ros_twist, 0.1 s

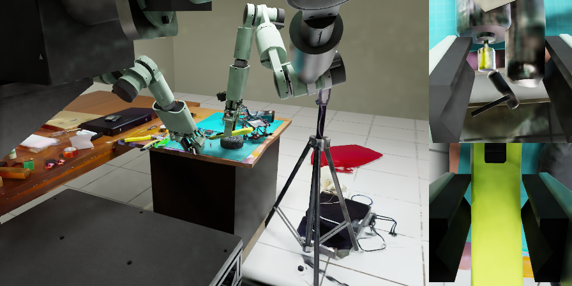R 514 -91 79, -7 12 -99, 98 17 -5, 24. L 462 9 24, 58 -3 -82, -5 -100 0, 34. Camera -424 -506 422, 84 42 -35, 45 -90 0

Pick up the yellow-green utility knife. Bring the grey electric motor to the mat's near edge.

right_twist: {linear: {x: 0.026, y: 0.002, z: -0.002}, angular: {x: 0.00, y: 0.00, z: 0.00}}
right_gripper: {position: 0.000}
left_twist: {linear: {x: 0.000, y: 0.000, z: 0.000}, angular: {x: 0.00, y: 0.00, z: 0.00}}
left_gripper: {position: 0.000}
